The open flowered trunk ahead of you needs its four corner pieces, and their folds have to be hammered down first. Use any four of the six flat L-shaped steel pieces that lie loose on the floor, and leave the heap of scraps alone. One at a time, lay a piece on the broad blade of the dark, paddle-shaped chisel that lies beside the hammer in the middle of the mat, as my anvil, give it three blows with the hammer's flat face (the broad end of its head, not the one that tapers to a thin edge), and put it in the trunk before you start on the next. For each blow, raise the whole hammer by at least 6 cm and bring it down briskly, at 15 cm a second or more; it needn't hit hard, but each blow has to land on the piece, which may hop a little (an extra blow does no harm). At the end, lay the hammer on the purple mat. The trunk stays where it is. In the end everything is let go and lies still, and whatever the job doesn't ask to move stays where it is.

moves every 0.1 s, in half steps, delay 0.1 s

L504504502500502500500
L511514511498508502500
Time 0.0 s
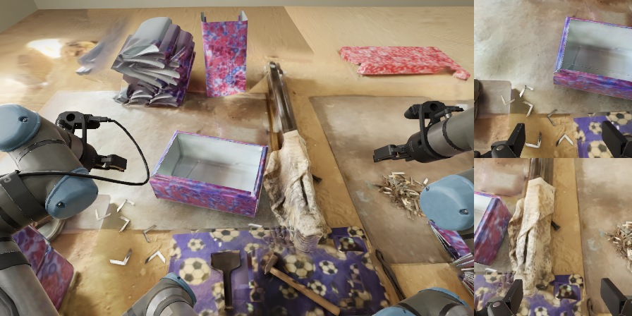C547 R610628370496587550600502505087 L413630362499587549600500502088

L525530525494518501500
L539548539490530503500
L559564548487538504500
L576578554485546506500
L598594556483554508500
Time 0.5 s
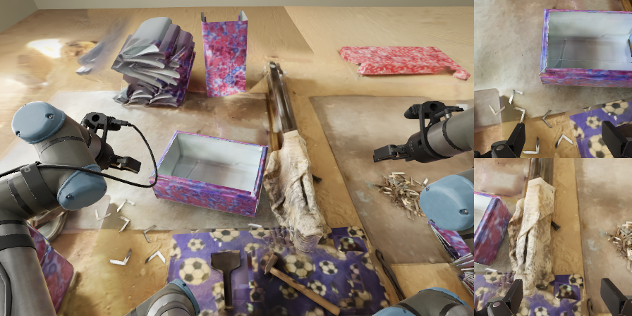C547 R610628370496587550600502505087 L423641371507591542598502478088

L618606553483560510500
L640618544482564512500
L657628532482566514500
L669636515482570514500
L678640494484570516500
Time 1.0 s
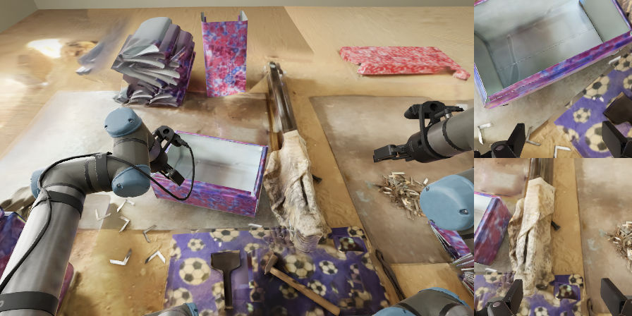C547 R610628370496587550600502505087 L452665380514596524577504437088

L679638472484570516500
L675636451486568518500
L663632436488566517500
L649624424490560517500
L627612419492554515500
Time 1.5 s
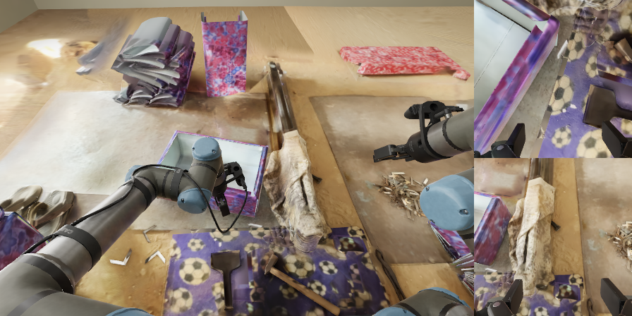C547 R610628370496587550600502505087 L495699369508600505528502404088

L605596418494548515500
L582580428497540512500
L558560443497530510500
L533536464497518506500
L514516484498508502500
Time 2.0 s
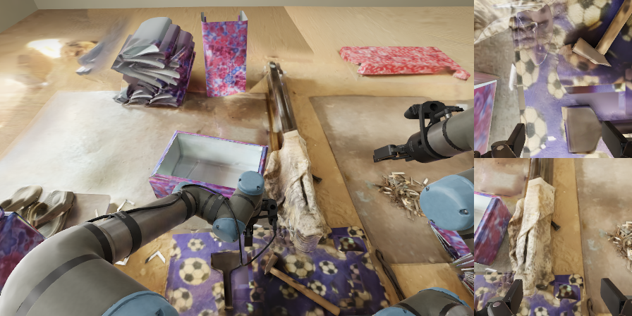C547 R610628370496587550600502505087 L512715355501600500500500400088

L502504496
hold
hold
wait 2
L519516490500510500500
L569552462500532500500
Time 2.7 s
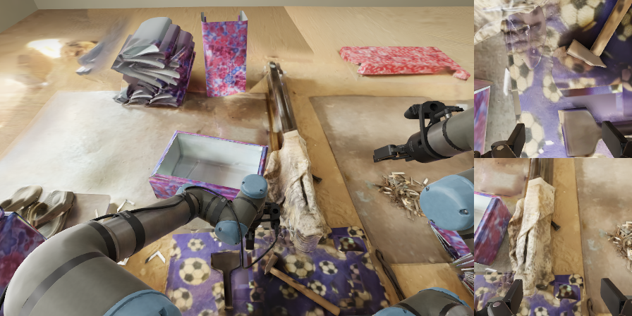C547 R610628370496587550600502505087 L513716354500600500497500400088

L627598421500560500500
L653628384500578500500
L641626374500576500500
L595590401500554500500
L544542451500524500500
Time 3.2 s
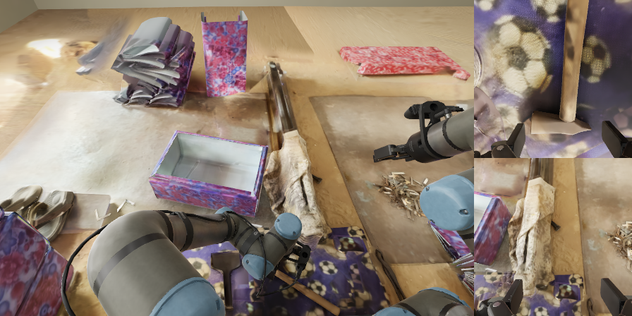C547 R610628370496587550600502505087 L542741331500600499448500415088

L512510487500506500500
hold
hold
hold
L502504500500500500460
L502508500500500500460
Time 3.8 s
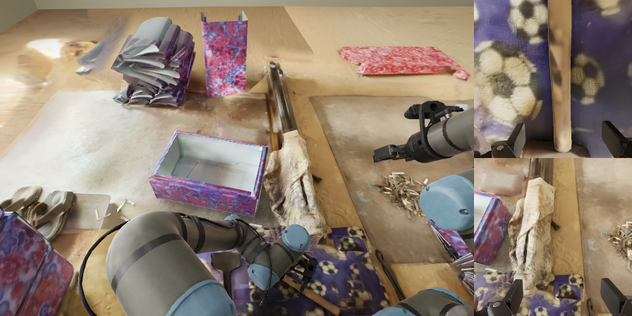C547 R610628370496587550600502505087 L543742329500600499446500416087

L502510500500502500460
L500508500500502500476
L500508500500502500491
L500506500
L500506500
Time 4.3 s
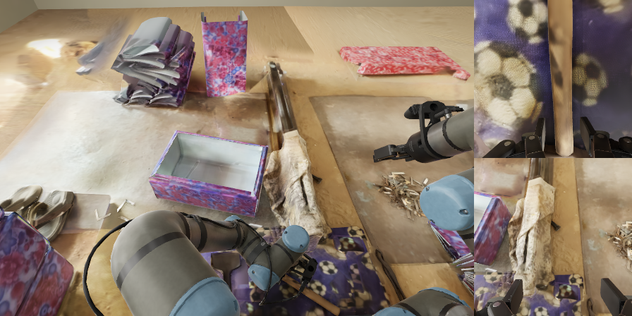C547 R610628370496587550600502505087 L543744329500600500445500416044

L500506498
L500508498
L498506500
L498506498
L498506498
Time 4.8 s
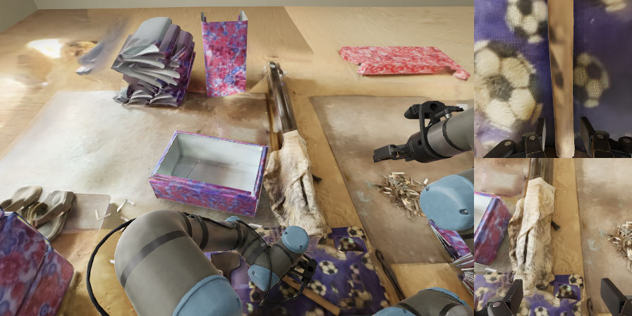C547 R610628370496587550600502505087 L543745329500600499445500416044

L500508500
L500508500
L500506500
L500506500
L500506498
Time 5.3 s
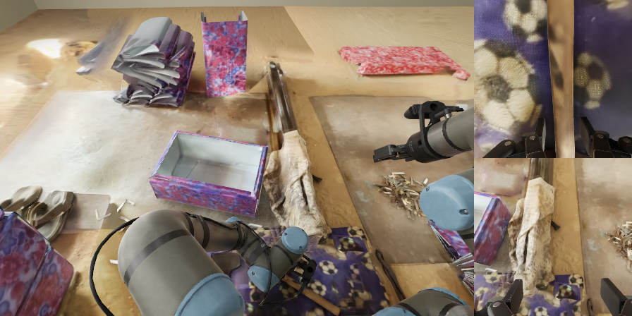C547 R610628370496587550600502505087 L543746329500600499445500416044

L498504498
L498502498
hold
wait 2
L500500500500500500460
L500500500500500500460
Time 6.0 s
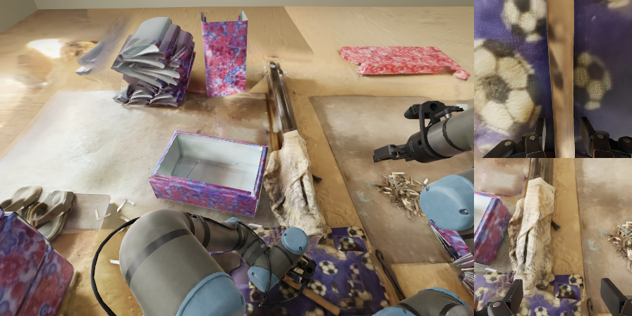C547 R610628370496587550600502505087 L543747329500600499445500416043

L500500500500500500460
L500500500500500500475
L500500500500500500476
L500500500500500500476
L500488500500500500476
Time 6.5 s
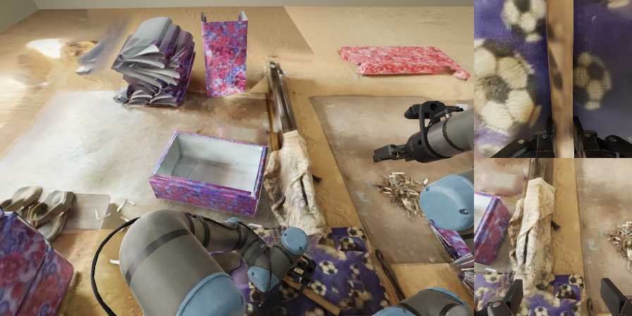C547 R610628370496587550600502505087 L543747329500600499445500416024

L500478500
L500468500
L504466502
L504464502
L504464502
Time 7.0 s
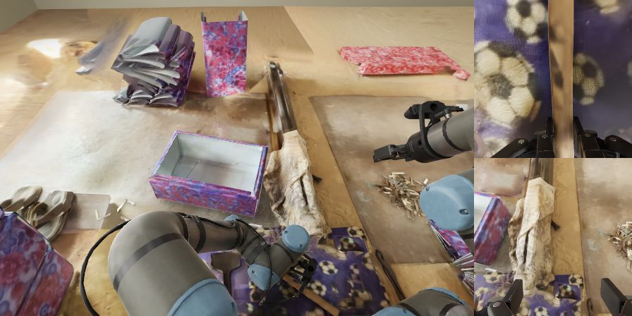C547 R610628370496587550600502505087 L543742329500600499445499416024

L502464502
L502464502
L502464502
L502464502
L502476502
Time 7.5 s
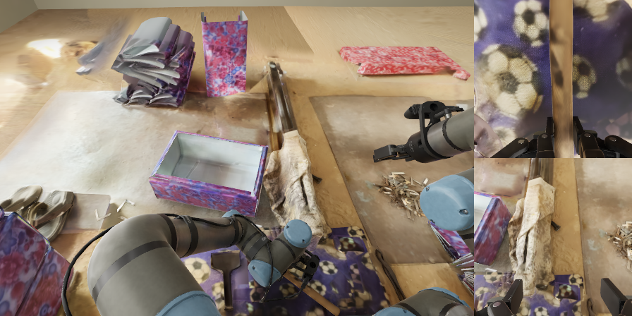C547 R610628370496587550600502505087 L543734329500600499445499416024

L504488502
L504498502
L502498502
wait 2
L498498502
L491494505498498504490
L479488507491496509490
L467480510484494514490
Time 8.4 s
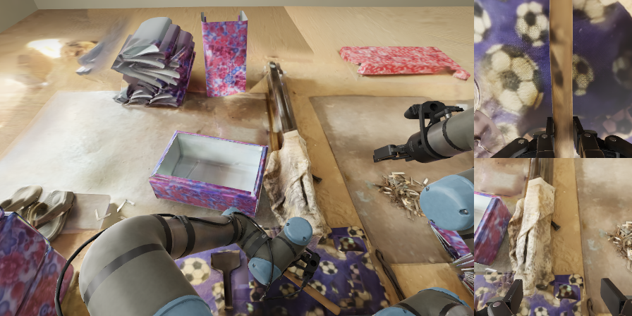C547 R610628370496587550600502505087 L542732329498600498446497416024

L457472509480494516490
L449464508478492517490
L441458505475492519490
L437448502473492519490
L438442498471492519490
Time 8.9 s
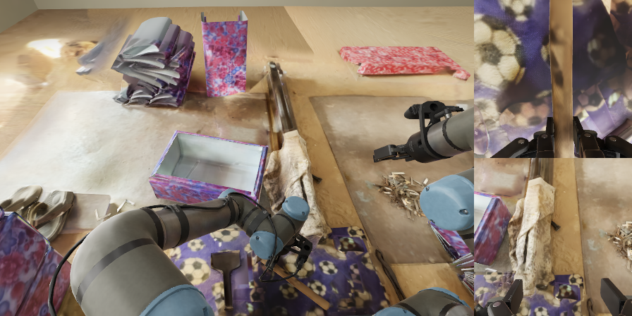C547 R610628370496587550600502505087 L531725331485597480452476416024

L440436495471490519490
L442436493474490517490
L447438491476492513490
L457444491480494512490
L467456492485494508490
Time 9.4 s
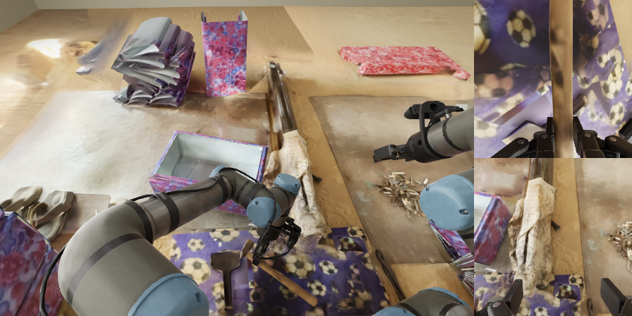C547 R610628370496587550600502505087 L517711329475588459463452420024

L481470494491496505490
L490486499
L498494500
hold
hold
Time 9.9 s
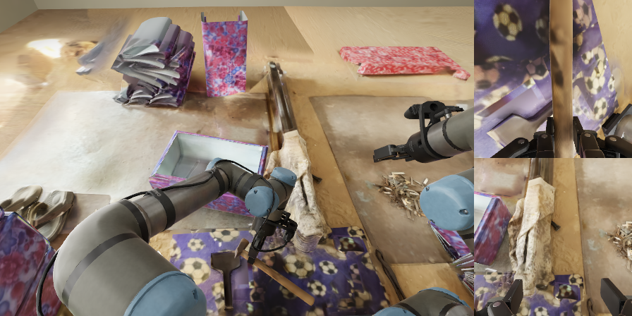C547 R610628370496587550600502505087 L514706328473585454466447422024

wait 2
L496500500496500501490
L482498496489496505490
L465494492479492509490
L447488485466488514490
L440480482456484515490
L434468480450480516490
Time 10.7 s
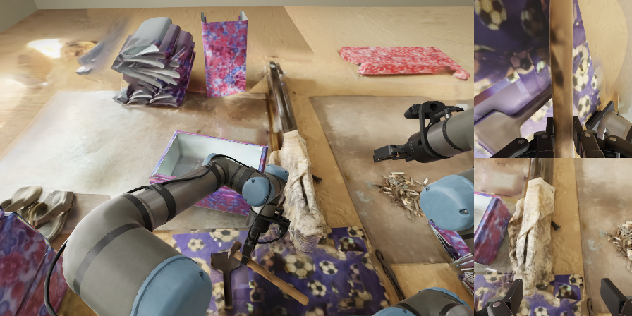C547 R610628370496587550600502505087 L507705326471574440474433430024

L432454479446478515490
L436440482442476515490
L443430487438474512490
L450422494440474511490
L457420503443476507490
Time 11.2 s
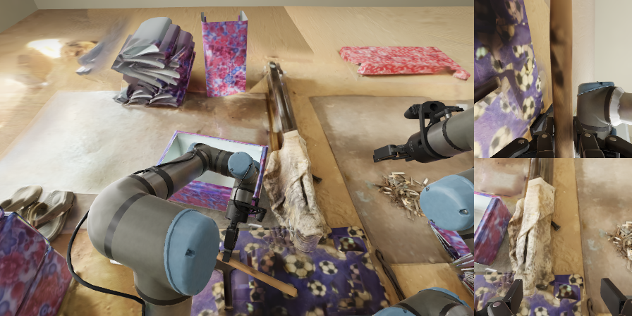C547 R610628370496587550600502505087 L492692322479536409493407464024

L467422510449476506490
L474432513457478505490
L482446514467484504490
L489466511480490502490
L495486505492496499490
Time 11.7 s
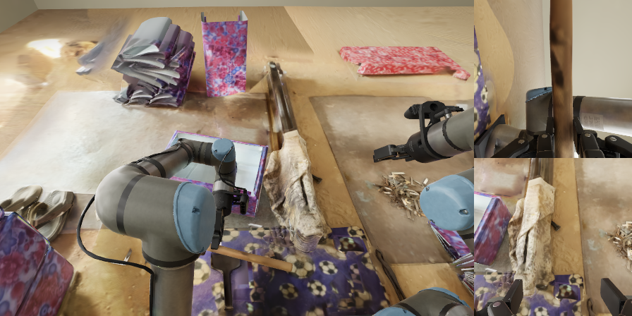C547 R610628370496587550600502505087 L486676324493502400500400498024

hold
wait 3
R494502499
R480508500496496500500
R458518497492492499500
R436528494486488498500
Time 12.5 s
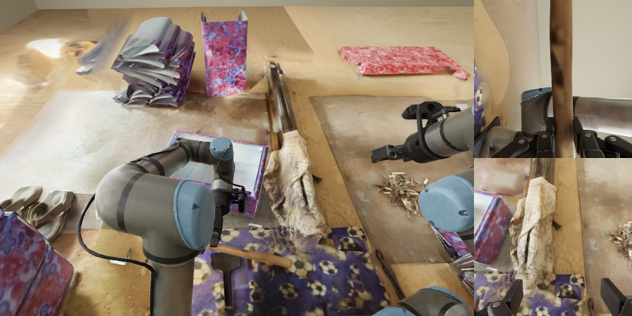C547 R607630370495588548600502508087 L485675325495500400500400500024

R413536489484484498500
R398542481480480498500
R383546471476478495500
R374552456475476491500
R368554443475474487500
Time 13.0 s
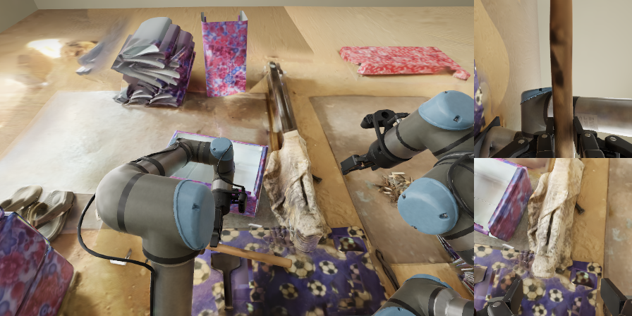C547 R586638366491594534598501521087 L485675325495500400500400500024

R370554427476472483500
R374556414474470479500
R381552401477470475500
R391550388481468471500
R404544379486468468500
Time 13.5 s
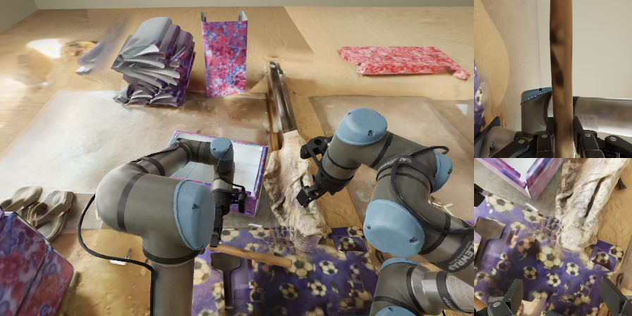C547 R557651347502599514590492543087 L485675325495500400500400500024

R419540375490468467500
R435534375496470467500
R449530377500468468500
R462524380504470468500
R476520386508470469500
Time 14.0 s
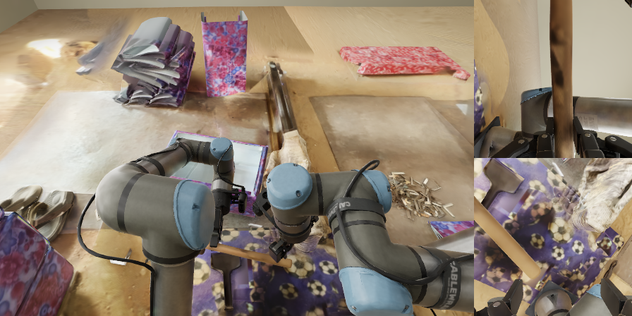C547 R541659318524596512571474565087 L485675325495500400500400500024

R487514394512472471500
R493508406513472475500
R498504419513476477500
R503502430514478482500
R505502440514482486500
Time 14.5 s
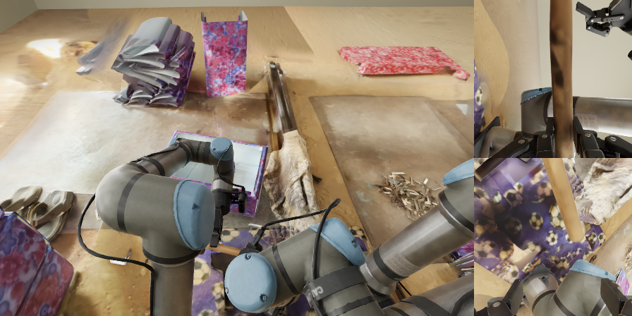C547 R538662296540587528548454575087 L485675325495500400500400500024

R506500452511484489500
R506500468509488491500
R504500480505492495500
R503500492
hold
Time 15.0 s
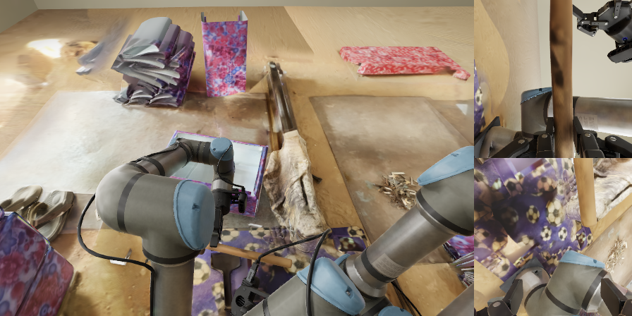C547 R539662287543582538537445575087 L485675325495500400500400500024

hold
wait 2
R499508508508500497500
R499528528532498488500
R495550556561490477500
R487558575584480470500
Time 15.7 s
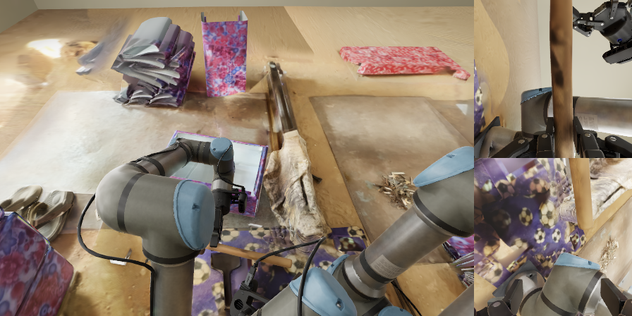C547 R539665291546574548533435569087 L485675325495500400500400500024

R472548581596466470500
R457532573596456474500
R445520556586450476500
R445512536565454482500
R460506517540466487500
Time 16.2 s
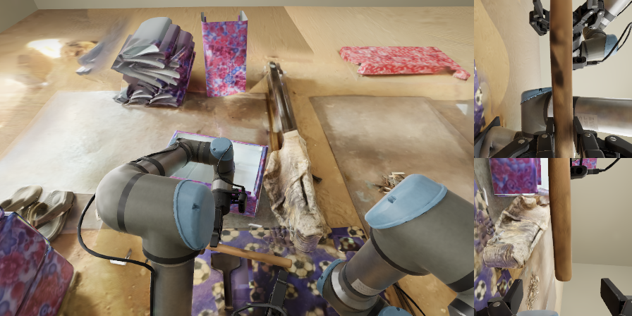C547 R531674306533512594503401512087 L485675325495500400500400500024

R481502506517484494500
R494500499504496499500
hold
hold
hold
R501500508500500500463
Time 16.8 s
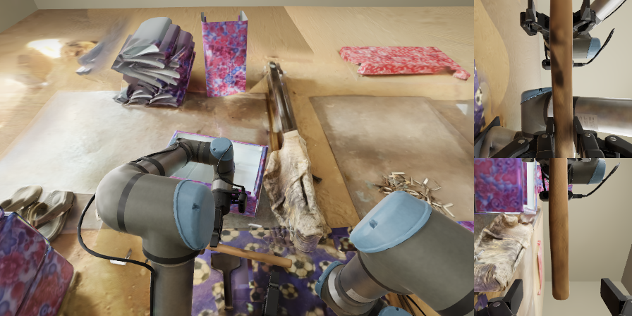C547 R528674308523500597498400500087 L485675325495500400500400500024

R504500517500500500463
R503500521500500500465
R504500519500500500482
R504500519
R504500517
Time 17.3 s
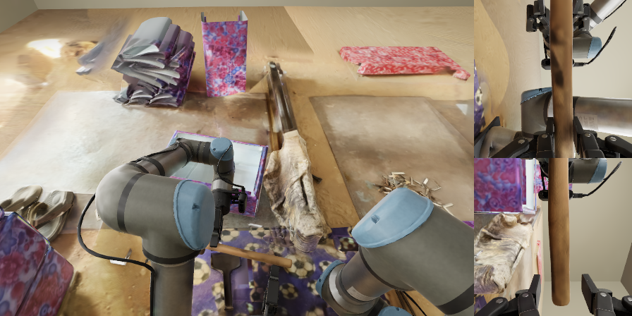C547 R528674312523499597498400500050 L485675325495500400500400500024

R502502514
R502502512
R502500512
R502500512
R503500510
